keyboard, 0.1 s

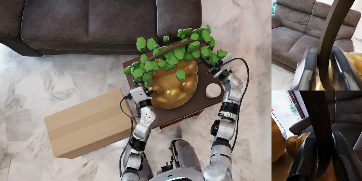R 188 899 388, -62 -1 79, 76 26 60, 15. L -74 900 294, -25 8 96, 94 -21 26, 17. Camera 1859, -9 96 26, 100 9 0

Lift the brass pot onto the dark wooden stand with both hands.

R> x15 L> d1 x17
